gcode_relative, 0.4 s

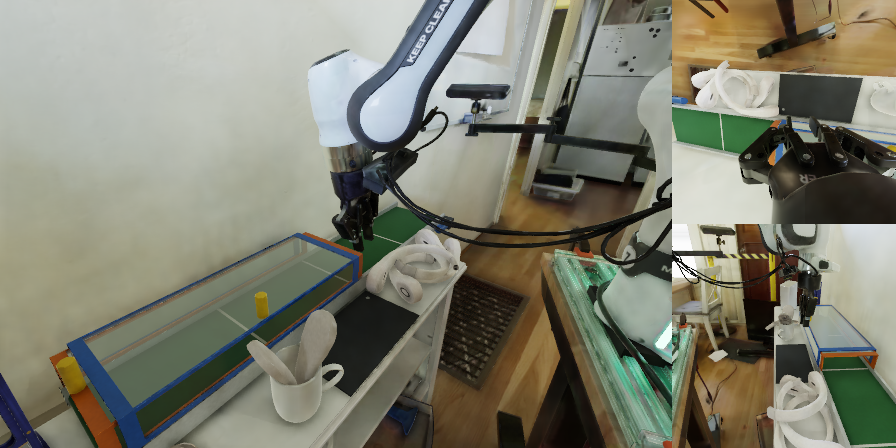R 483 -11 202, -13 -17 -98, 22 96 -20, 38. Camera 318 571 514, 33 -85 -42, -93 -36 0

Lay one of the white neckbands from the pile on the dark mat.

G91 G1 X-65.3 Y-97.4 Z-1.9 A-7.0 B0.8 C-7.3 S38.2
